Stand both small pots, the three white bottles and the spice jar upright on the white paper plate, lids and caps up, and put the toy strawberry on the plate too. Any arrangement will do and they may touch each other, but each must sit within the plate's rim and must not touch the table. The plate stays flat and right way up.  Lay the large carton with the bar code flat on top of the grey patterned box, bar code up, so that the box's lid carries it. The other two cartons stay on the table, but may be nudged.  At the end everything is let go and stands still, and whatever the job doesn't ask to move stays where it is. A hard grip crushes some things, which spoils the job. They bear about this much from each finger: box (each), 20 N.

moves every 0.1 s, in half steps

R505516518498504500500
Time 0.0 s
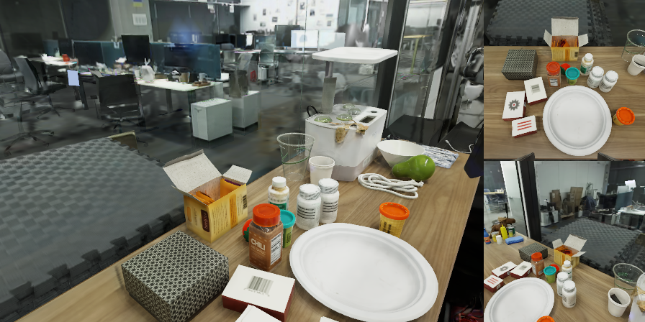C524 R557534328442565549564499577074

R511534538496510500500
R520568571492518496500
R527602597488524492500
R529628615484528488500
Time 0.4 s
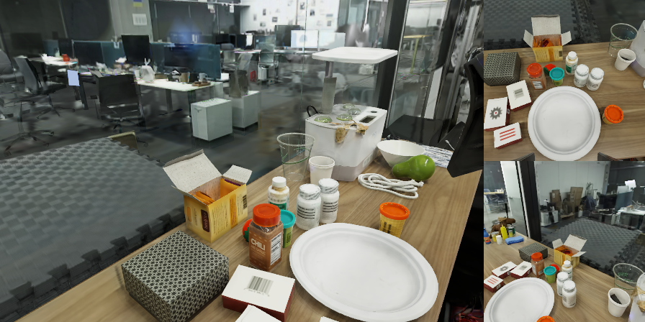C524 R561542339448566554572500569074

R528634619486528488500
R526628621488526492500
R528620623490526494500
R527608617492526496500
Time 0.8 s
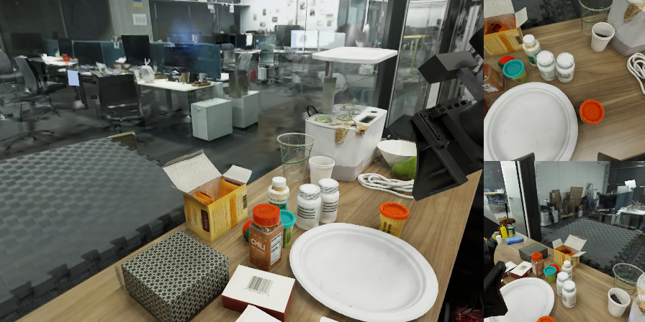C524 R567561358461573556582500557074

R525602605492524496500
R516576579496518498500
R510550560498514500500
R503520540502510502500
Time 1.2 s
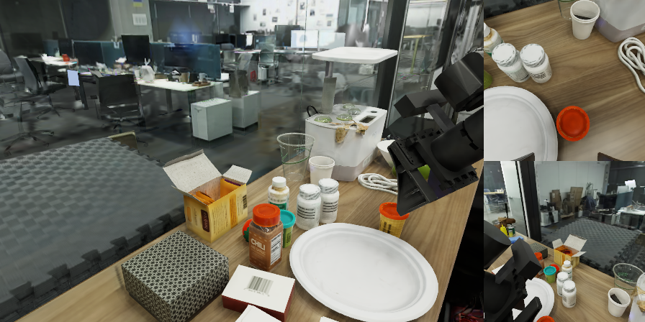C524 R570574369468577555587500550074

R501504528504508502500
R502504516502506500500
R504510510
R506512508
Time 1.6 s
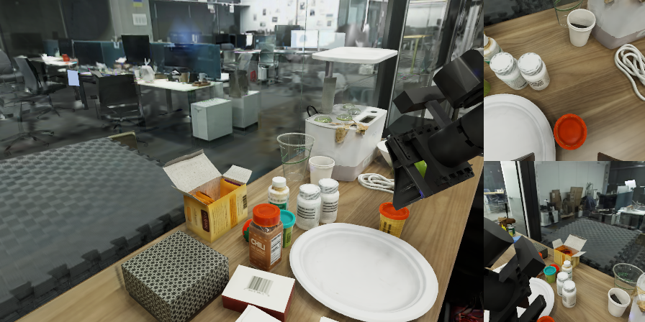C524 R569573371467575557587500549074

R506514506
R504514504
R504512504
R504506502
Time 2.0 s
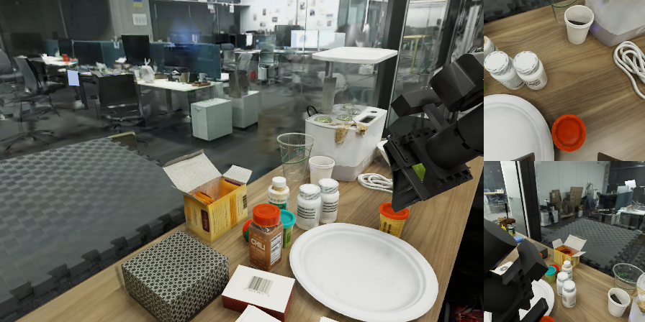C524 R570574372469576557588500548074

hold
hold
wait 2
R494516514
R487532526
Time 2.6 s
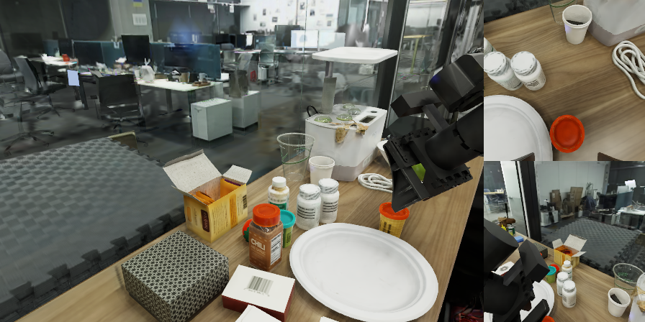C524 R569575373469576557588500547074

R483542534
R485546532
R489530524
R489514520
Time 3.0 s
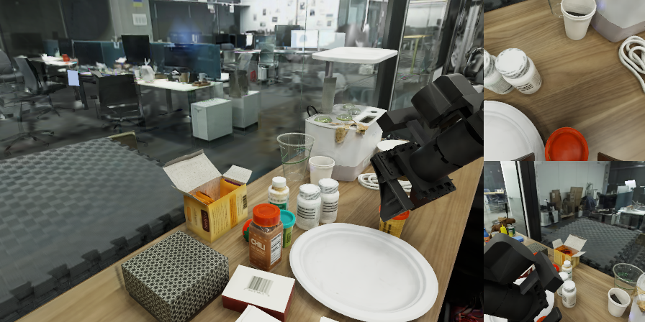C524 R568582377470577556588500547074

R491504518
R492504516
R494506510
R498508504
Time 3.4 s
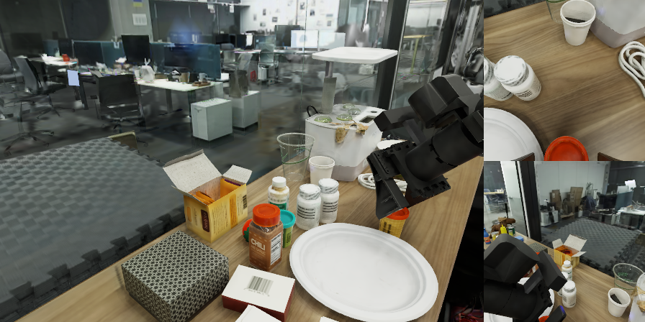C524 R567582379469576557588500547074

R498506500
R498506500
R498506500
R498506500
R500506498
R500506498
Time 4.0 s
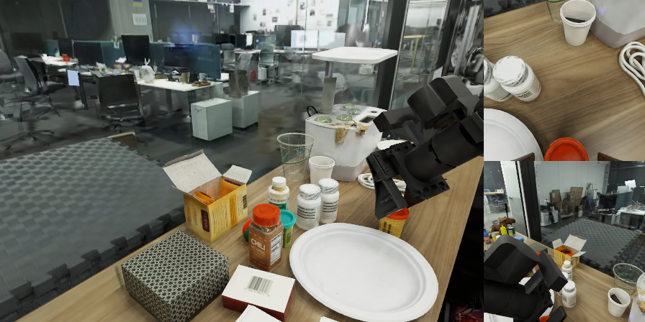C524 R567583379469576558588500547074

hold
hold
R500504498
R500504498
R502504498
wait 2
R502500498500500500492
R502500498500500500492
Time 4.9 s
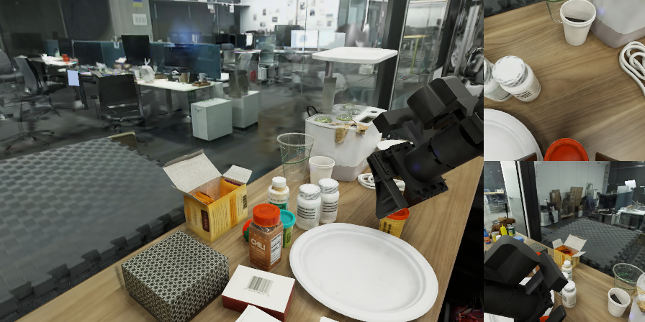C524 R567583379469576558588500547066

R500502498500500500483
R500500498500500500483
R500502498500500500483
R500502498500500500483
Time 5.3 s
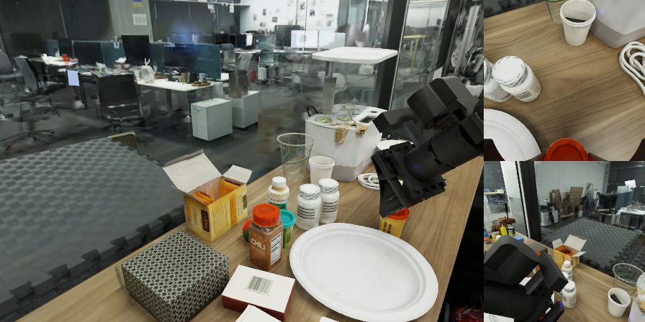C524 R566583379469576558588500547048

R500502498500500500492
R502502498500500500483
R500502496500500500492
R502502496500500500492
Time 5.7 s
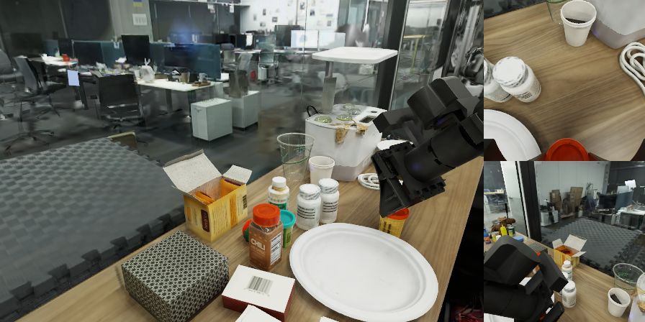C524 R566583379469575558588500547047

R502502496498500500492
R502502496
R502502496
R502502496
R502502496
R502502496
R502502496
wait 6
R502474498
R502448498
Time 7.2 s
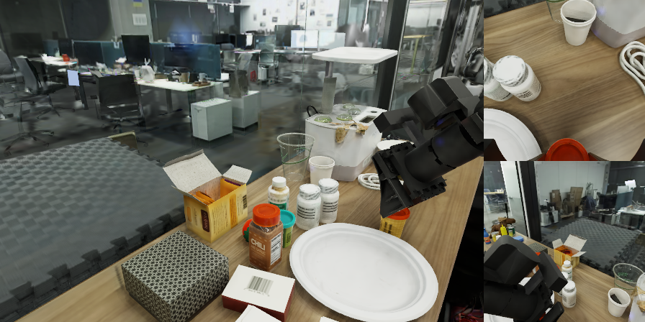C524 R567583378470577556588500547047

R500412498
R492378508506498502490
R462376495512486506490
R439392474514472508490
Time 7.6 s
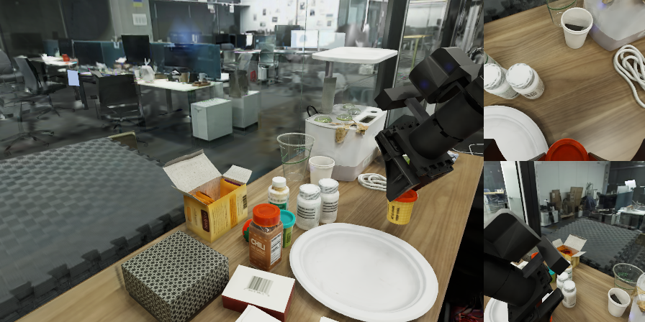C524 R567572377471579553588500548047

R414434443512458506490
R388458423510446506490
R402488443512454510490
R431516466512466510490
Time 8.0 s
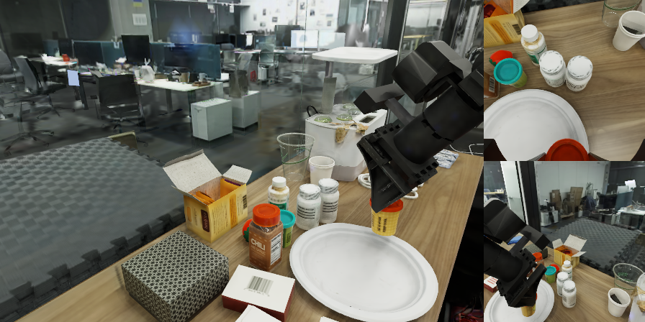C524 R554573364460581543575501566047

R460524493514482512490
R475516521520492513490
R471488533524494517490
R467468539524494517490
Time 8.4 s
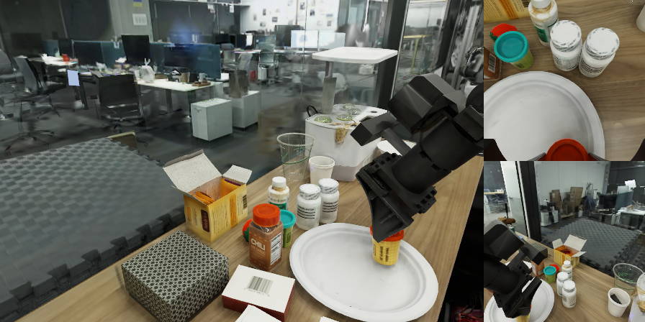C524 R554581360460583539572502569047

R467458537524496517490
R469458535522496517490
R471460531520496515490
R473462529520496515490
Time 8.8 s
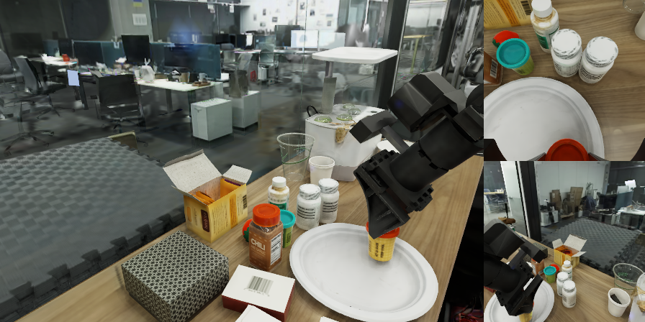C524 R553580362458581541572501570047

R477464525518498513490
R481468521514498510490
R486474514510498508490
R492480508506498504490
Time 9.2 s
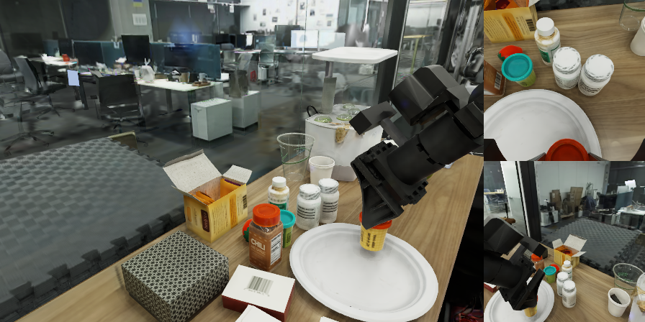C524 R551577365454577545571501571047

R496488504
R498494502
R498496500
R498496500
R498496500
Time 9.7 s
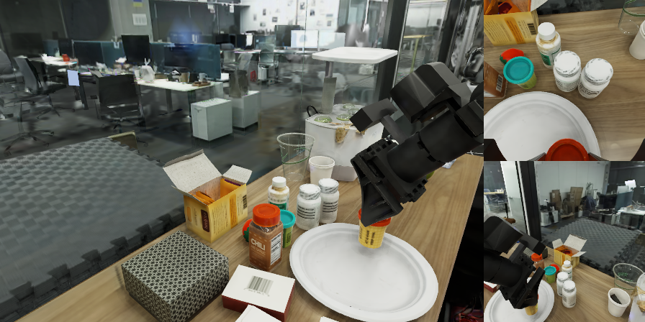C524 R551577365454576546571500571047

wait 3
R502504498
R502504498
R502504498
R502520498
R502536498
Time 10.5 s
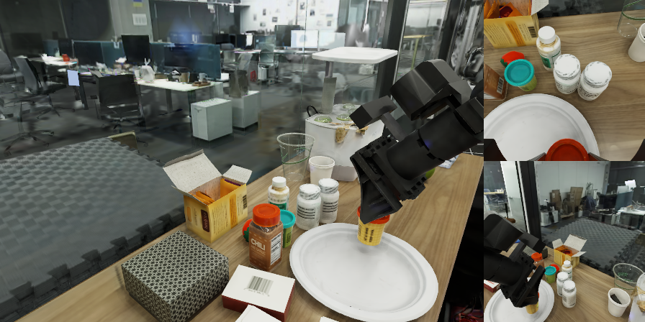C524 R550576365453575546571500571047

R502542498
R502548498
R504542498
R502534500
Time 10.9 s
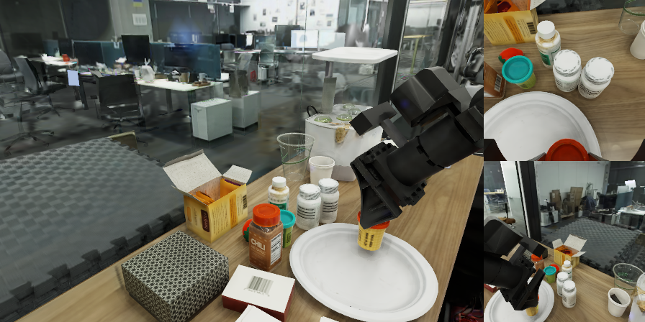C524 R550578365453576546571500571047

R500530500
R500530498
R502532498
R504530496
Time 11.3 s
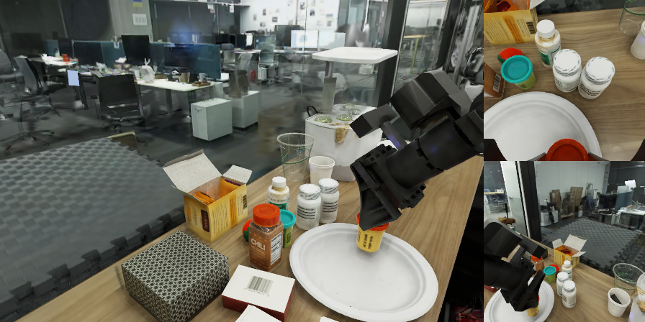C524 R550579365453575547571500571047

R502522498
R500516500
R500510500
R500504500
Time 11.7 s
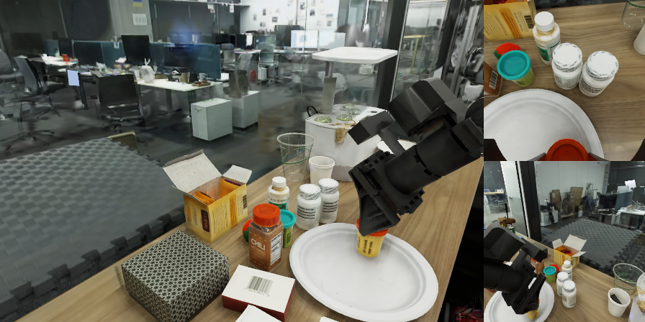C524 R550582365454576546571500571047

hold
hold
hold
R502500500500502500518
R500500500500502500518
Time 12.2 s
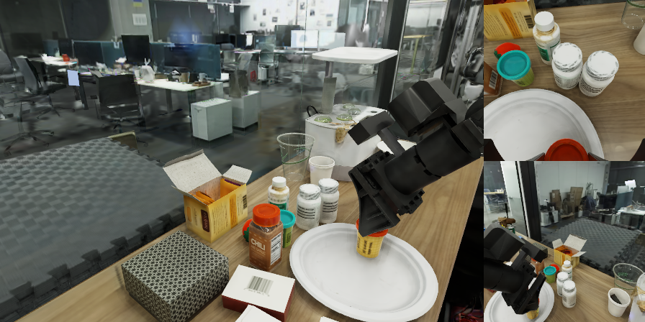C524 R550582365454576546571500571049

R502500500500502500515
hold
R504502498
R502502496
R502502496
R502478498
R502454498
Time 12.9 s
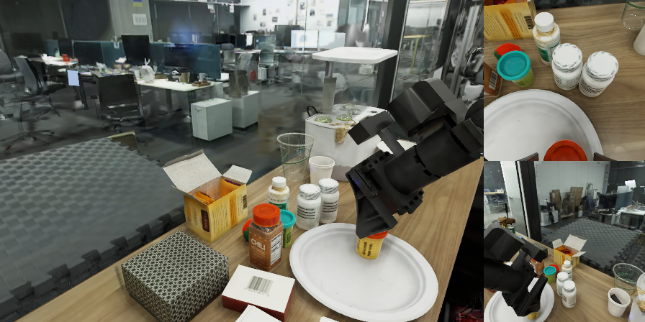C524 R550582365454576546571500571065

R502424504500498502500
R498398512506494506500
R497406530514480514500
R501426542519466523500
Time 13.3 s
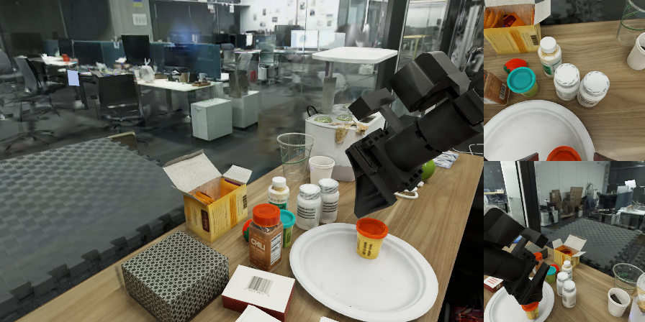C524 R549573368450574546568501573065

R504450552521456529500
R496458562527448535500
R482464563529444539500
R474478561529440541500
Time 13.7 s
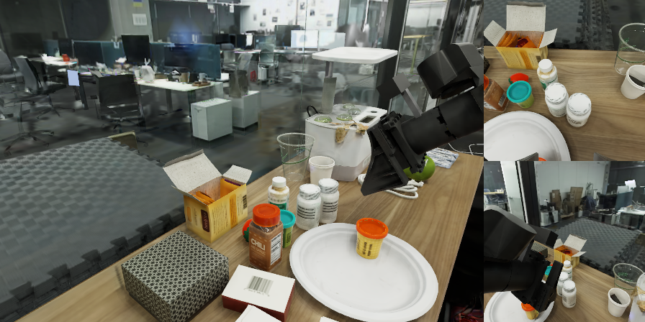C524 R552568378432560541554503584065

R470490559525438543500
R472482561523438545500
R472464557525444543500
R475452549525448541500
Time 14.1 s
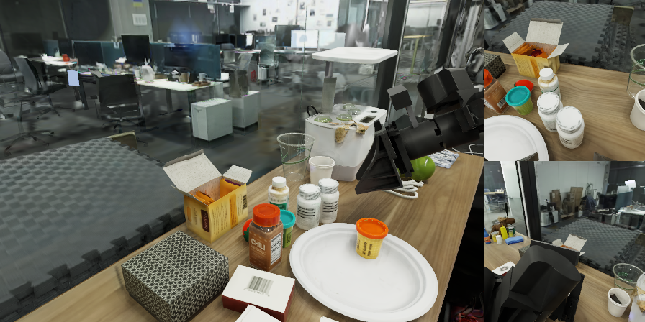C524 R551572388414544526532507594065

R477452525521462531500
R480460509515472520500
R486470498510482512500
R490476502510488508500
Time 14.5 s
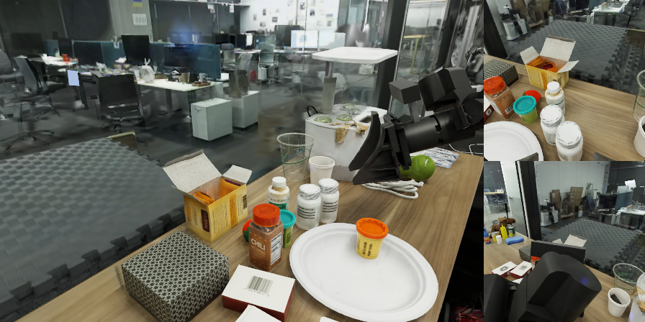C524 R549568389408535518521505598065

R492482506508492506500
R494486506508494504500
R496488508506496502500
R498492506
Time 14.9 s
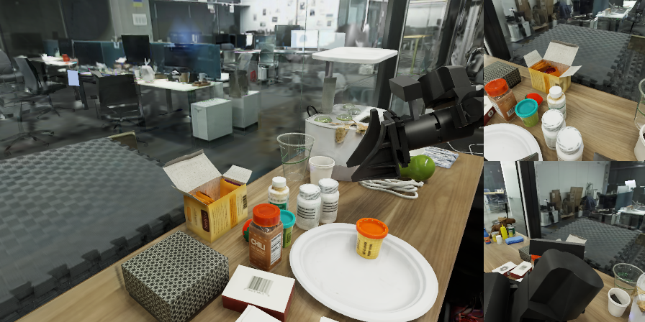C524 R548567390407533516518502598065

R500496504
hold
R502506498
R504504498
R502504498
R502504498
R502504498
R502504498
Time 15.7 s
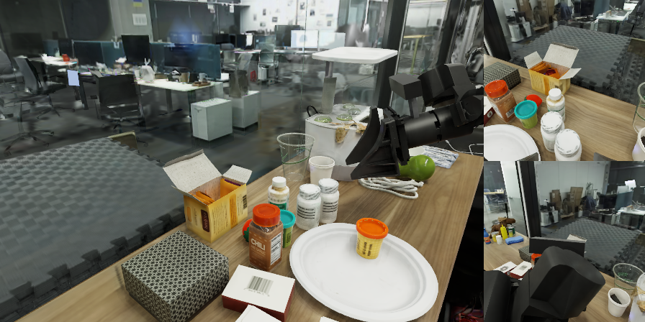C524 R548566390407532516517501599065

R502504498
hold
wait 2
R488516504
R472530507
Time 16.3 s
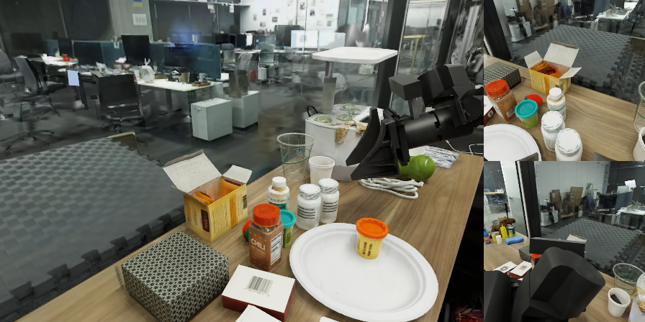C524 R548567390407533516517502598065

R456546511
R445554516
R442542514
R446526514506502502500
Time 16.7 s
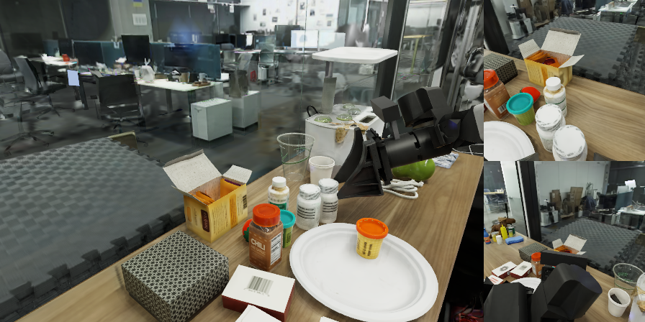C524 R543577391407535514517505598065

R465500517508504504500
R477482519510504504500
R485474518510504504500
R489476518508504504500
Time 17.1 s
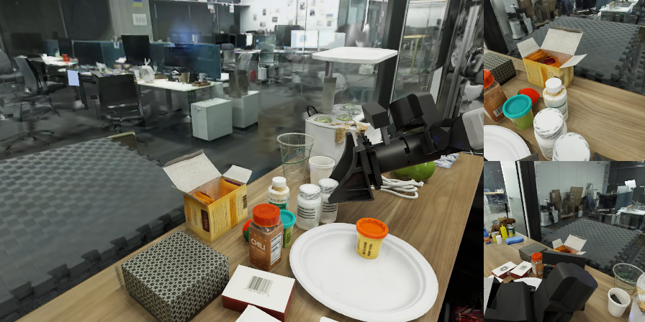C524 R539579391407535514516504599065

R490482514508504504500
R490482512506502504500
R492486508506502502500
R494490506
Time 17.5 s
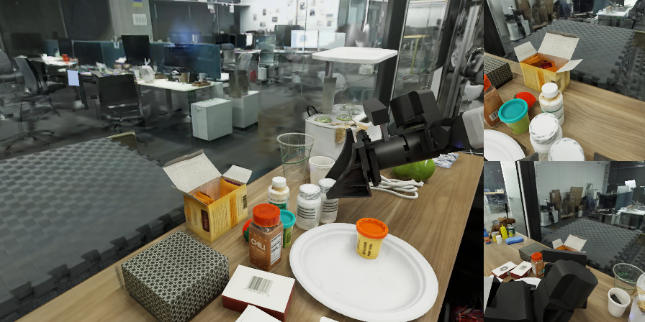C524 R539577393407533516518502598065

R498496502
hold
hold
hold
R500498498500500500491
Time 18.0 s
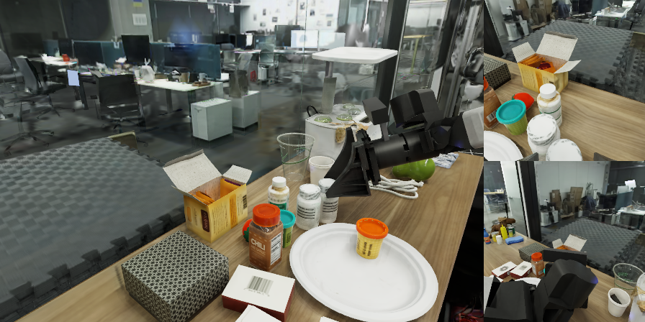C524 R539577393407533517519501598062

R500498498500500500491
R500498498500500500481
R500498498500500500481
R500498498500500500481
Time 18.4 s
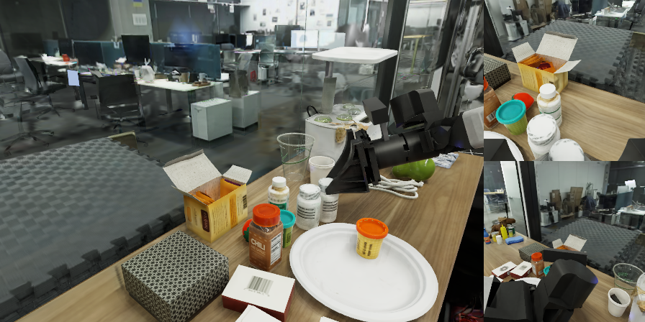C524 R539577393407533517519501598038

R500498498500500500481
R500498498500500500491
R500498498500500500481
R500500498500500500491
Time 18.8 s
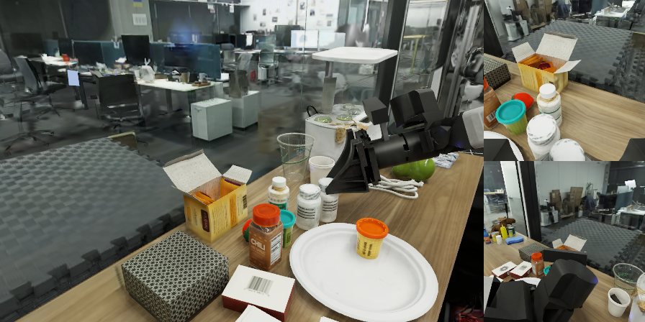C524 R539577393407533517519501598036

R500498498500500500491
R500498498500500500491
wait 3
R500474498
R500450498
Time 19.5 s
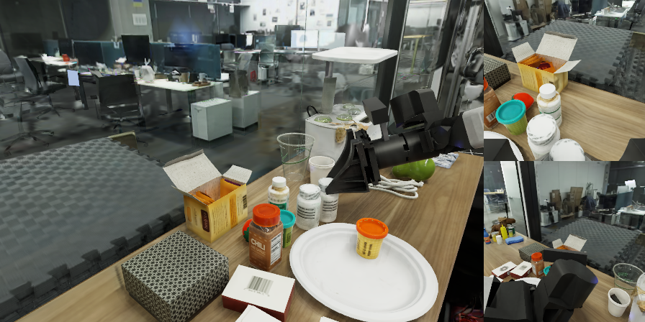C524 R539577393407533517519502598036

R500400498
R500352500
R500314500
R500302494
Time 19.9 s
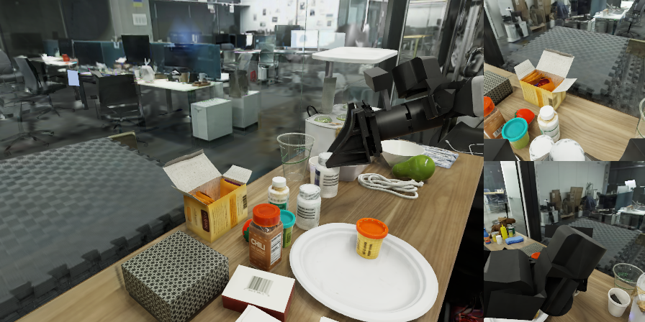C524 R538559395407532518519500598036

R505340476500502502490
R509390458492508498490
R513452416484524496490
R511482390486540496490
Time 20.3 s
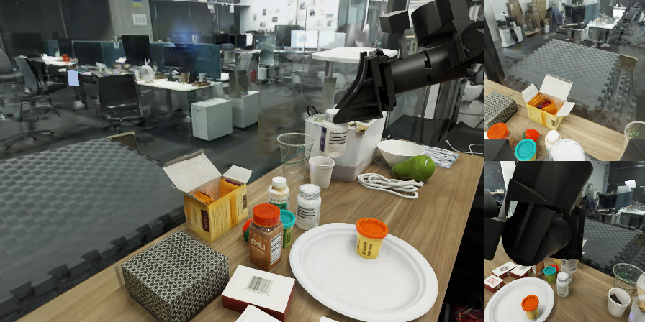C524 R539542388409533524526501597036

R512492370490554498490
R506468382506562504490
R507450402516570508490
R515450414518574509490
